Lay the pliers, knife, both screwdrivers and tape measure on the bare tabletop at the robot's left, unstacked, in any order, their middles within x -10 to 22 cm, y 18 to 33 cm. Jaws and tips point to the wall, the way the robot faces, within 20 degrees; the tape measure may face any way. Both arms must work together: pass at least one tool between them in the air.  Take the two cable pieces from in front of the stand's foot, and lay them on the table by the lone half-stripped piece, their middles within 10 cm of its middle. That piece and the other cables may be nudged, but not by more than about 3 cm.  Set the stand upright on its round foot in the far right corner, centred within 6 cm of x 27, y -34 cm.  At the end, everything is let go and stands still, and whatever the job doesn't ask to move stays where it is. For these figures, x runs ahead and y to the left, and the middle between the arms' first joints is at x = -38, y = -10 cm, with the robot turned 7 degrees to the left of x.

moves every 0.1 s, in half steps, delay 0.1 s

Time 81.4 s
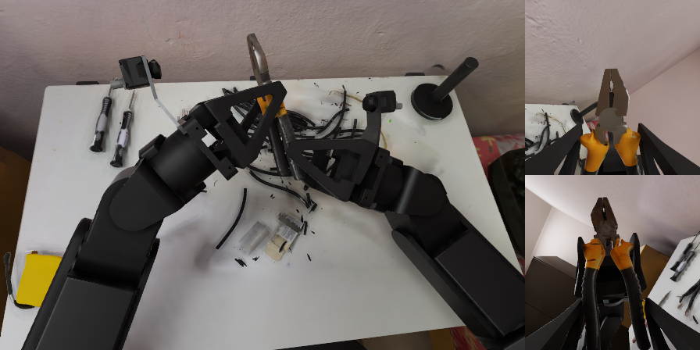C569 R510577286405475520486588546059e603581218 L507568299575480563522417448054e441585199

L502504498
L502504496
L502504498
L502502498
L502502498
hold
L504502498
L504502498
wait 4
R500498500500500500516
R500498500500500500516
R500500500500500500514
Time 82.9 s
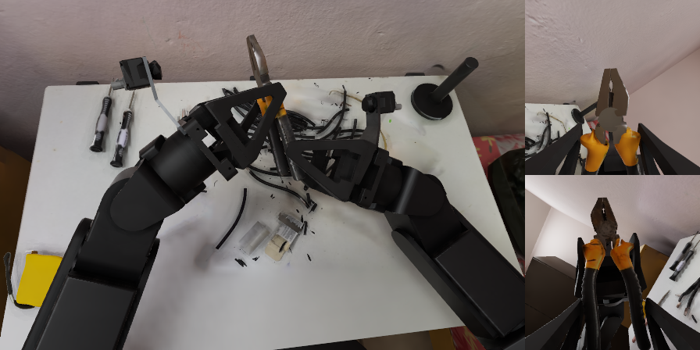C569 R510577287405475521487588545065e603581218 L509569299576481562522418448054e441585199

R500498496 L483490509499494494490
L481490510500494496490
L487490507
L494494501
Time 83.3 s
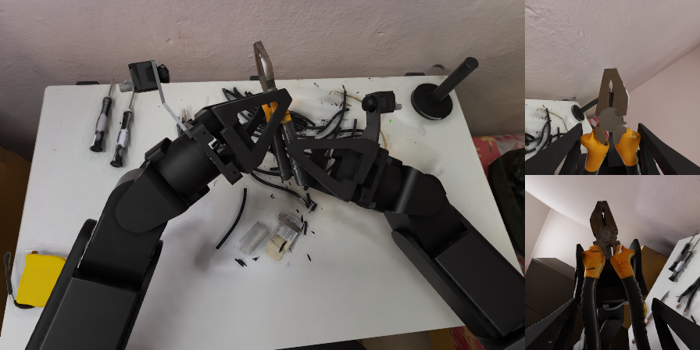C569 R510577287406475522487588545073e603581218 L509570299576482562522418448054e441585199

R517498507 L477496492
R537494515 L457496484
R556494529 L438498475
R575494540 L426508472
